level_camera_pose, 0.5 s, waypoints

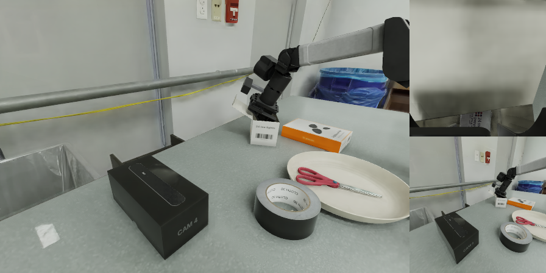R 220 276 693, -35 90 24, 27 -15 95, 58. Camera 317, 0 42 91, 100 0 0
R555569423465590524527485595058

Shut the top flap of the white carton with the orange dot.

R555561424462589526526483595057
